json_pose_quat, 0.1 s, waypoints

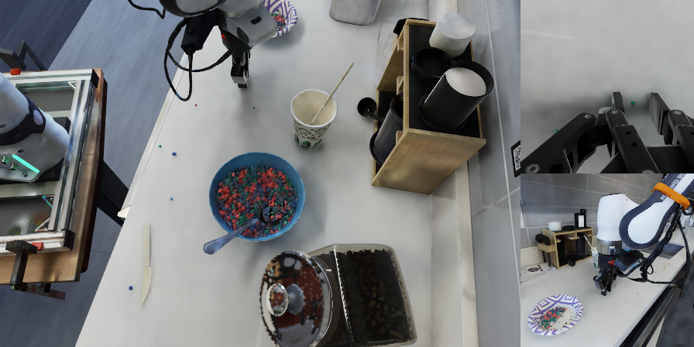R 501 103 12, 1 0 -100, 17 98 0, 31. Camera 512 -469 651, 2 45 -90, 100 -7 -1
{"arm": {"position": [0.501, 0.103, 0.012], "rotation": [0.004, 0.088, 0.996, -0.001], "gripper": 0.031}}

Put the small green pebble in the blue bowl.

{"arm": {"position": [0.500, 0.102, 0.013], "rotation": [0.005, 0.084, 0.996, -0.003], "gripper": 0.000}}
